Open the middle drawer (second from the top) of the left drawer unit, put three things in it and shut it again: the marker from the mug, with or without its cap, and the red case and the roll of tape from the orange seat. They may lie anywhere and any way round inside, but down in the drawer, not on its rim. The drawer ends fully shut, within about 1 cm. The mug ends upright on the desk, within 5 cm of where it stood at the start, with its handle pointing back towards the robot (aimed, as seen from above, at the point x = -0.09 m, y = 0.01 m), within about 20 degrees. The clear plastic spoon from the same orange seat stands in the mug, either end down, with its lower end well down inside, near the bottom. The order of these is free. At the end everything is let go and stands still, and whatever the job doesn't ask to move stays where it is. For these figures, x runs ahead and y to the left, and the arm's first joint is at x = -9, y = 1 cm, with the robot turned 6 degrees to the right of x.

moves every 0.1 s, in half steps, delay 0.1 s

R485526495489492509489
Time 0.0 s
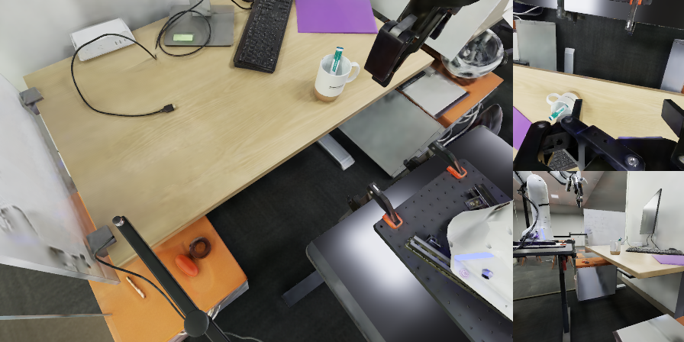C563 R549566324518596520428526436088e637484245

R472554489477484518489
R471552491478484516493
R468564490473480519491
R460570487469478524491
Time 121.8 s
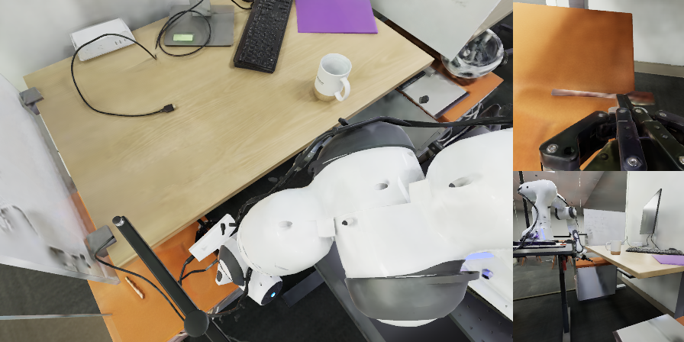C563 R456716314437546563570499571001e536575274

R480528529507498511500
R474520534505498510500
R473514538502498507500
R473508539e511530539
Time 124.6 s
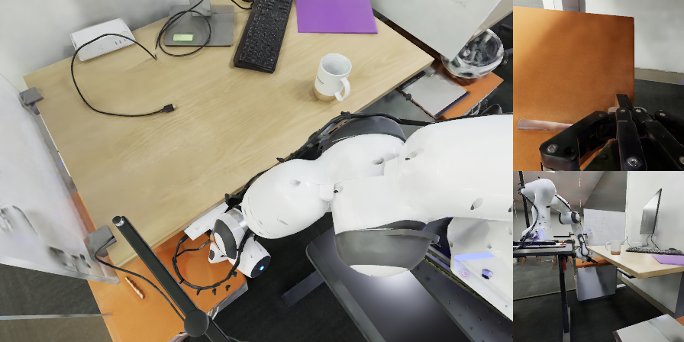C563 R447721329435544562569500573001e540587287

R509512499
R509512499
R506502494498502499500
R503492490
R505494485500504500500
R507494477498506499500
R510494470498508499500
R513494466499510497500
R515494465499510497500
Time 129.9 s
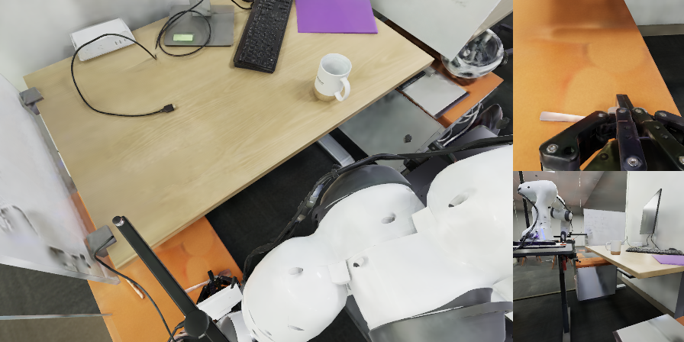C563 R467718275459556572587499550001e538576263

R527462515503506503500
R526468517503506503500
R524470516503506503500e496462480
R520470515503504503500e498464480
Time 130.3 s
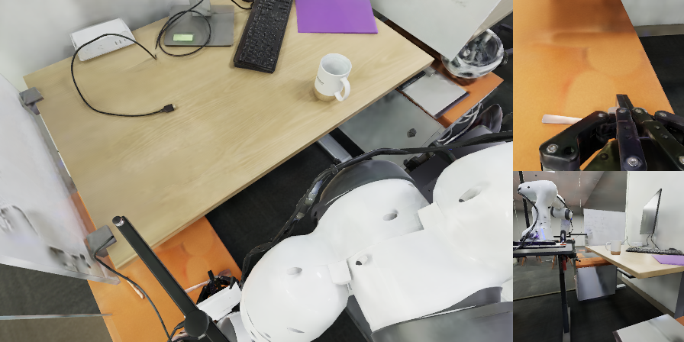C563 R468716275460556572587500549001e537572263

R519478506
R520488498
R518500495
R511506497
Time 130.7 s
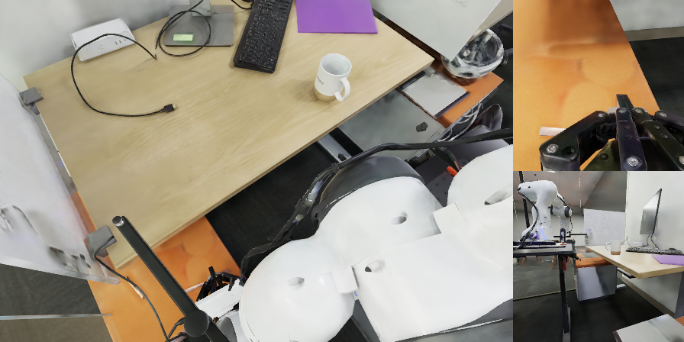C563 R469711277460555574588501547001e536568261

R504508499
R497508501
R496506501
R496506501
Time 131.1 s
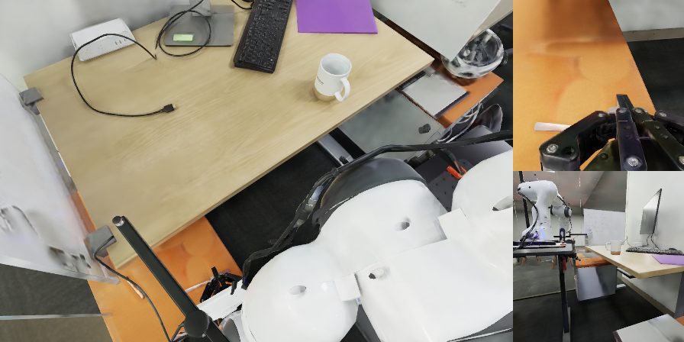C563 R471712277460554574588500548001e536567260

R496504499
R496504499
R496504499
R496504499
R498506499
R500506500
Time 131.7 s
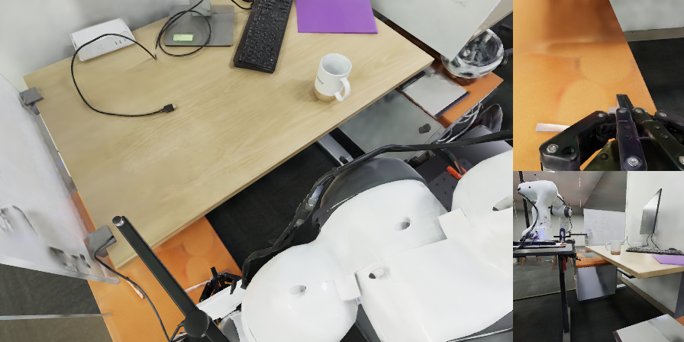C563 R471712277460555573588501548001e536568260

R500506500
R500506500
R515512524495516496500
R528516549487530494500
R537516567482542492500
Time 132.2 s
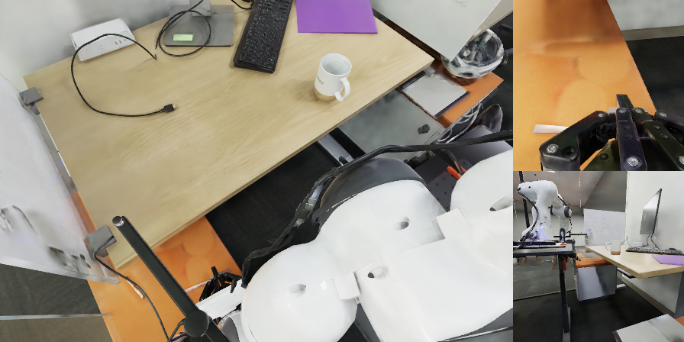C563 R472712278463555574590501545001e536568262

R537516573477548493500
R534510570477550495500
R533504559476550496500
R529498547476550496500
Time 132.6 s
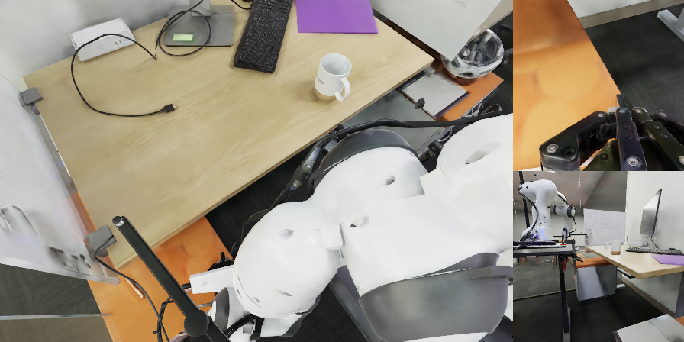C563 R477715289483564575598502521001e535568271

R528494538477550499500
R524490531476548503500
R521488528475546505500
R520488521474546508514
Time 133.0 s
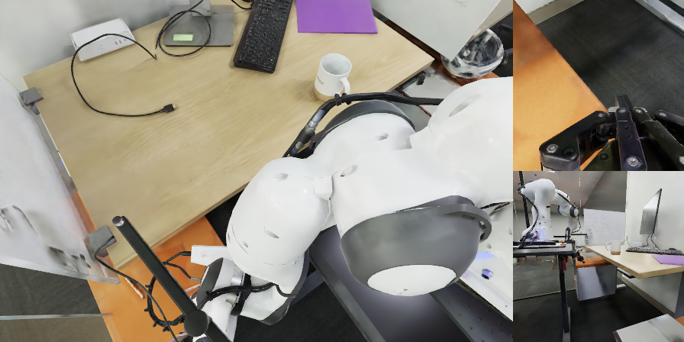C563 R481717296502573569600503494001e534567281

R520490515474548510507e501466557
R522488505472546514509e501460555
R522486497474544517500
R521484488472542521510
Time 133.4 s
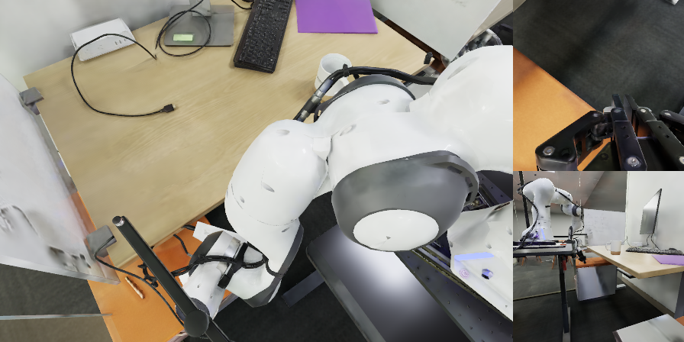C563 R481718299512582555595507470011e535565290

R523480480470542520506
R521478473470542522510
R519474468470542522506
R515474459472542521511
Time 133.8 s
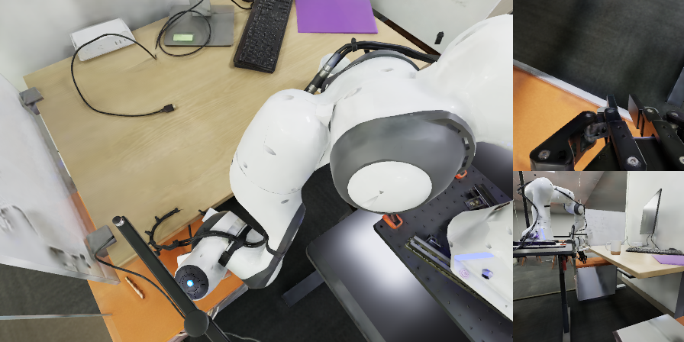C563 R481719297511591539585511449023e536563298

R512472456473542519506
R507472446474542517510
R503474440474544517505
R501474437474542515509
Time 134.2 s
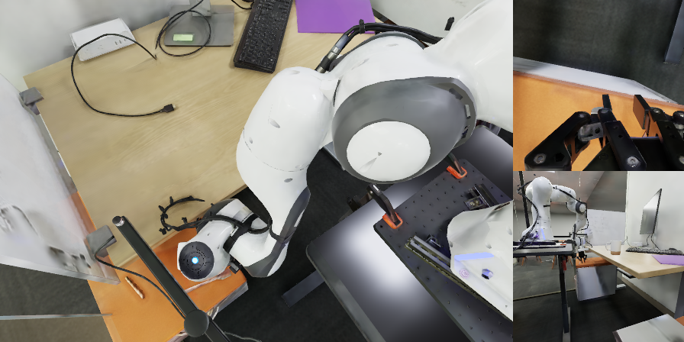C563 R479718290506597522570511430034e537560304

R501476444477538512500
R505478451481532507500
R507480458484526503500
R509482465487522502500
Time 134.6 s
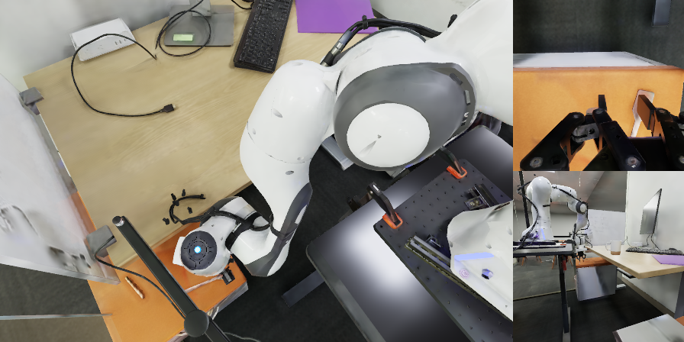C563 R476716282502600509555507417041e538560307

R510486470489518501500
R513488473492514499500
R513490473492512499500
R513492473492512499500
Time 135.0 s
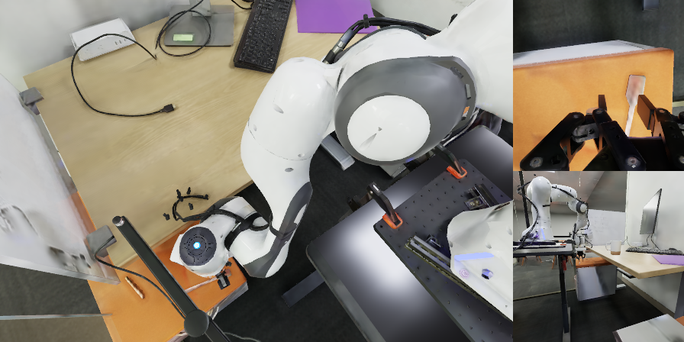C563 R474715279500600504547504412041e539560308

R513492473492512499500
R516494478494510498500
R518496485497506497500
R521498488
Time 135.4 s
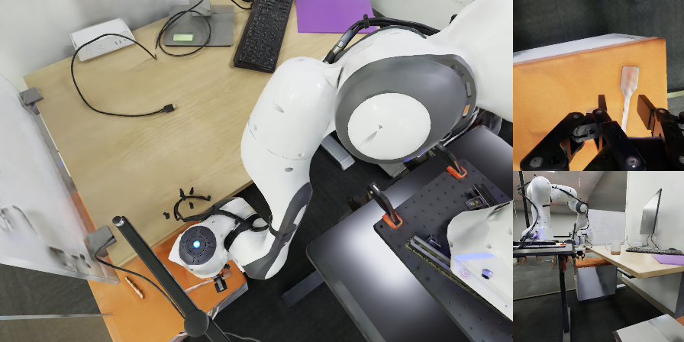C563 R473714276498600501542502409041e539560308

R522498490
R522500490
R522498490
R518498491
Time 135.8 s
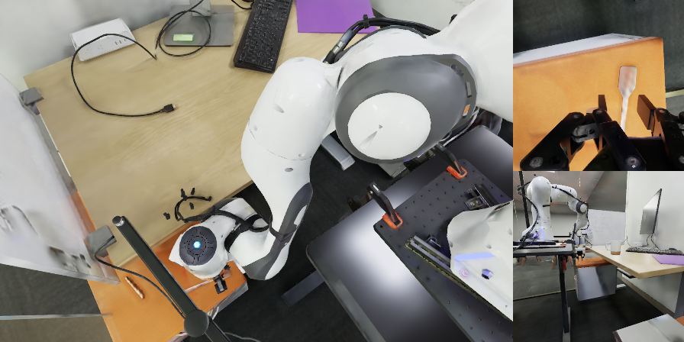C563 R474714276499600501541501409041e539560308

R512496495
R506496500
R501494503
R501494504
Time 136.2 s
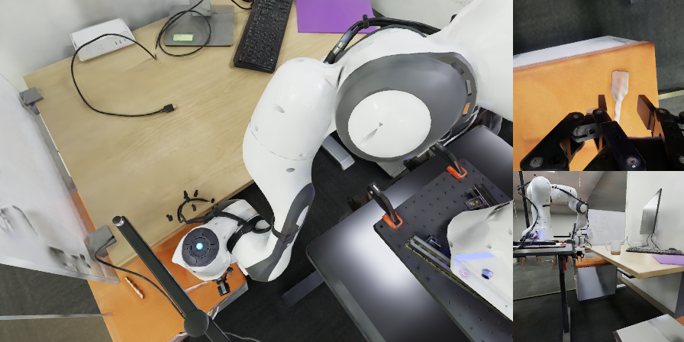C563 R476714274500600500541500409041e539560309

R499494504
R499494504
R499496504
R501496504
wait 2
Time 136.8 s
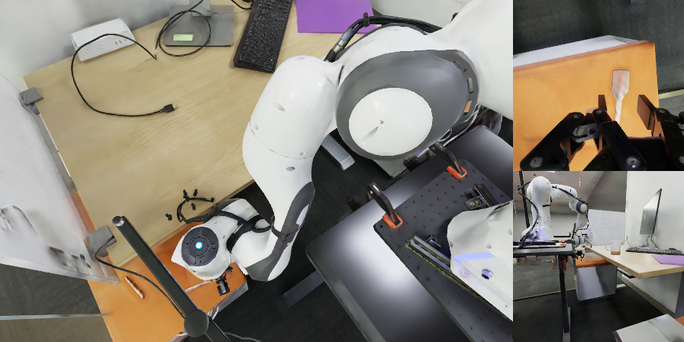C563 R475713275500600500541500409041e539559309

hold
R501502503
hold
hold
hold
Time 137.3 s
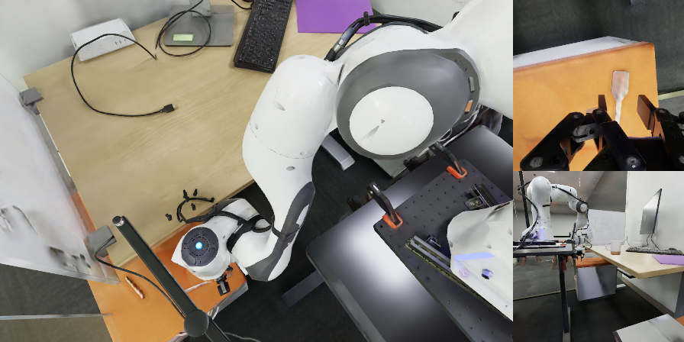C563 R476713275500600500541500409041e539559309

hold
R507516498500502500500
R512528495
R512530495
R509538492
R501542490
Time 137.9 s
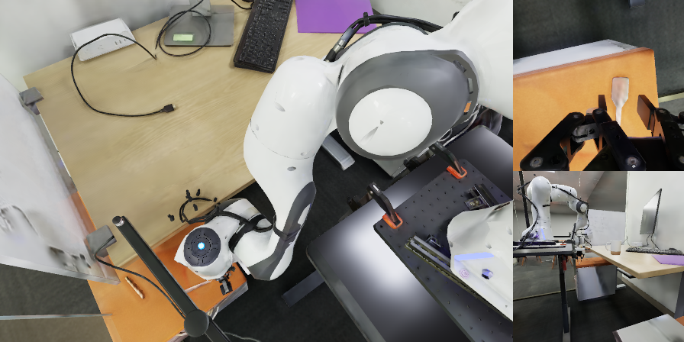C563 R478715275501600501540500408041e539560309

R497544489
R490544491
R486538491
R484534491498502506500
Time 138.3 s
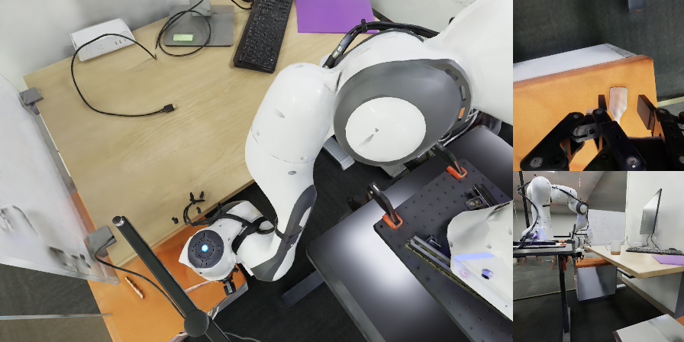C563 R480718275503600501540500408041e539562308

R482532490498502506500e495532475
R482532490498500506500e493530475
R485530489498500506500
R485530487
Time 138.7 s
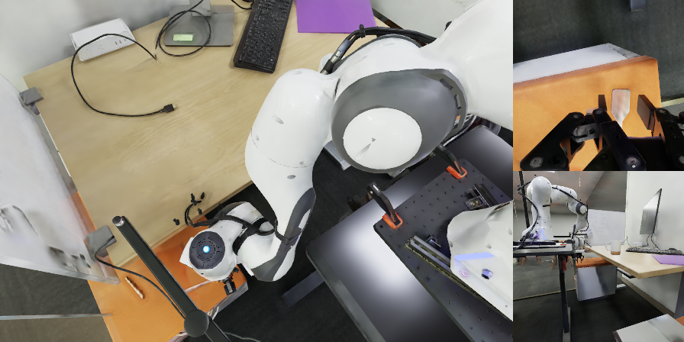C563 R480720276502600502540501408041e539563307

R485528487496502505500
R485528489494502504500
R485528489495502503500
R487526489495502503500
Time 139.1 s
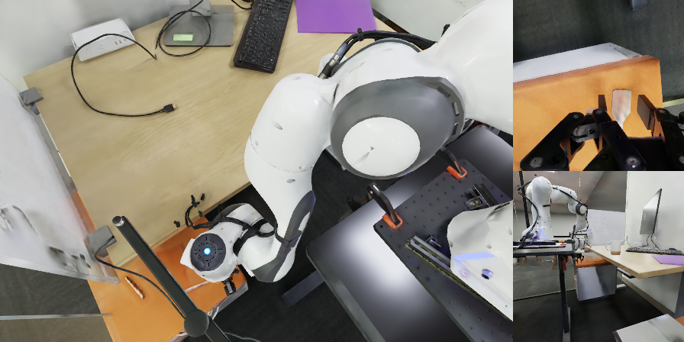C563 R479721276502600502540501408041e538564306

R487524487e498524480
R488522486e496522480
R487522487
R487520487
